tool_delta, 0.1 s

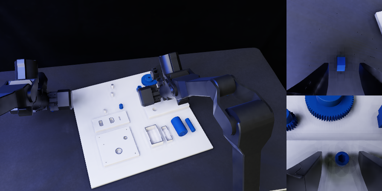R 57 699 615, -21 77 61, 94 -1 33, 35. L -320 680 550, -5 82 57, 100 0 9, 29. Camera 734, -1 76 65, 100 1 0

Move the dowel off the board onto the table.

R500500500500500500501 L504529468496501506501
